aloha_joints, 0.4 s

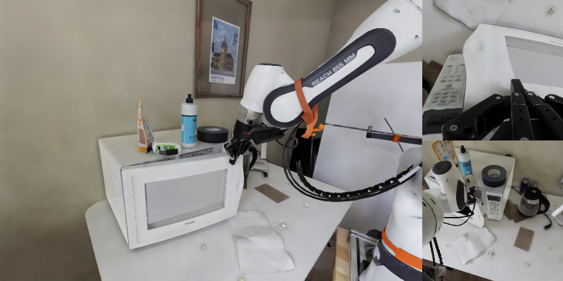R joints 5 -18 -3 -149 -11 148 24, 487 13 290, 29 -7 -96, 23 97 0, 0. Camera 193 550 544, 57 -77 -28, -79 -61 4
[0.091, -0.321, -0.046, -2.602, -0.196, 2.585, 0.417, 0.00]

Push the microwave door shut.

[0.071, -0.170, -0.096, -2.485, -0.196, 2.680, 0.346, 0.00]
